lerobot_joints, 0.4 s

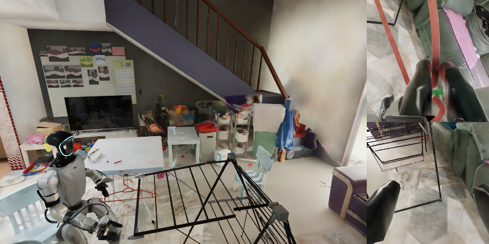R joints -13 -7 -7 18 7 9 10, 389 -168 15, 95 10 -31, 7 -99 -10, 72. L joints 42 10 5 -30 -38 33 -30, 165 107 8, 75 -52 -41, -14 -73 67, 7. Camera 880 -881 907, -15 94 -31, 99 16 0
{"right_j1.pos": -12.7, "right_j2.pos": -7.3, "right_j3.pos": -6.8, "right_j4.pos": 18.2, "right_j5.pos": 7.3, "right_j6.pos": 9.4, "right_j7.pos": 10.1, "right_grip.pos": 100, "left_j1.pos": 42.1, "left_j2.pos": 9.6, "left_j3.pos": 4.5, "left_j4.pos": -29.7, "left_j5.pos": -37.7, "left_j6.pos": 32.7, "left_j7.pos": -29.8, "left_grip.pos": 10}

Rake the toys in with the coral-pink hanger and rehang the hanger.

{"right_j1.pos": -12.7, "right_j2.pos": -7.3, "right_j3.pos": -6.8, "right_j4.pos": 18.2, "right_j5.pos": 7.3, "right_j6.pos": 9.4, "right_j7.pos": 10.1, "right_grip.pos": 100, "left_j1.pos": 33.4, "left_j2.pos": 5.0, "left_j3.pos": -1.1, "left_j4.pos": -28.5, "left_j5.pos": -37.7, "left_j6.pos": 35.4, "left_j7.pos": -25.5, "left_grip.pos": 0}
